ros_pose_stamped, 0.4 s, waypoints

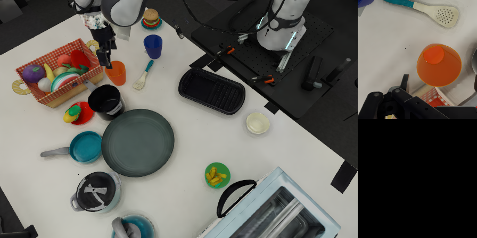R 588 -295 129, 1 -1 -100, 69 72 0, 88. Camera 786 289 769, -30 -34 -89, -75 66 0
pose: {position: {x: 0.5878, y: -0.2952, z: 0.1293}, orientation: {x: 0.374, y: 0.928, z: -0.001, w: 0.005}}
gripper: {position: 0.0884}

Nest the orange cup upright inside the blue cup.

pose: {position: {x: 0.5928, y: -0.2928, z: 0.0702}, orientation: {x: 0.374, y: 0.928, z: -0.001, w: 0.006}}
